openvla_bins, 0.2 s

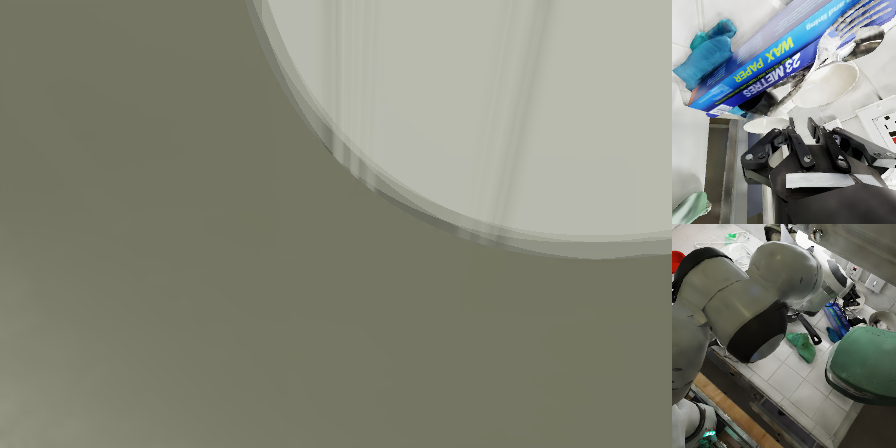R -1129 -393 2163, -22 24 95, -98 -3 -22, 26. Camera 964, 0 -84 -54

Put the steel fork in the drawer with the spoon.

132 129 129 112 143 147 79
